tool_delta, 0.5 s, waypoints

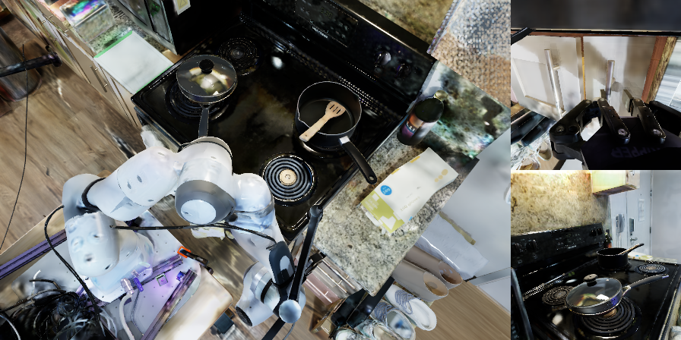R 215 1265 263, 72 41 56, 28 -91 30, 34. Camera 1190, 0 91 42, 100 0 0

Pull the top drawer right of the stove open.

R498486495505501499466
